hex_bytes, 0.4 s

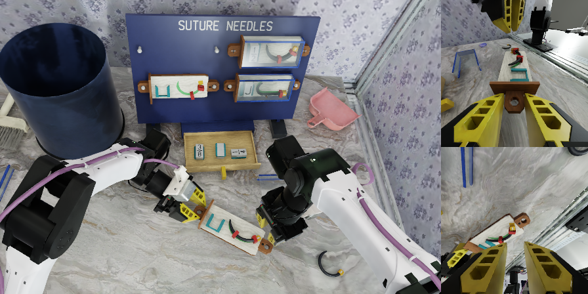R 182 721 231, -16 98 -13, 47 -4 -88, 24. L 31 785 293, 85 32 -42, -44 -1 -90, 28. Camera 841, 9 85 51, 99 -11 0

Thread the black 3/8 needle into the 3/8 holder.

8007FA7FC80D7FD7F7BDA80580980C7F580F7F3D90
